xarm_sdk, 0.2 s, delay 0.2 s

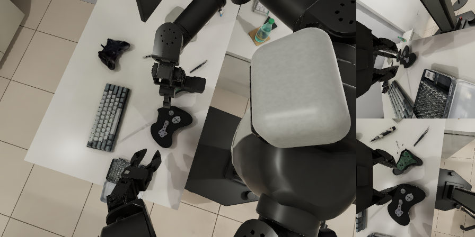R 357 -91 66, -1 1 -100, -20 98 1, 65. L 330 152 131, 0 -71 -71, 94 24 -24, 42. Camera 222 149 940, 8 -19 -98, -93 -38 0
right.set_servo_cartesian([357.2, -90.8, 66.3, 179.5, -0.2, -168.6])
right.set_gripper_position(597)
left.set_servo_cartesian([329.9, 151.6, 131.5, -161.5, 41.7, 117.1])
left.set_gripper_position(390)

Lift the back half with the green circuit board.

right.set_servo_cartesian([373.0, -111.0, 69.6, 179.8, 0.0, -137.9])
right.set_gripper_position(609)
left.set_servo_cartesian([330.0, 151.5, 131.6, -161.6, 41.7, 117.0])
